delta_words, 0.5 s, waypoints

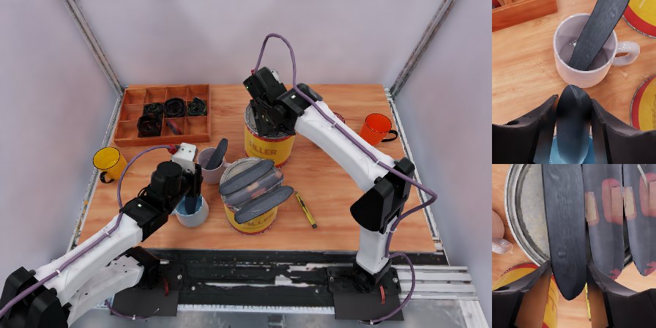R 63 633 491, -5 78 62, 97 -12 23, 36. L -166 736 391, 25 48 84, 96 0 -29, 36. Camera 854, -1 86 51, 100 2 0

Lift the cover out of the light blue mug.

R left 2 down 1 ccw 3 close 36 L right 0 close 36
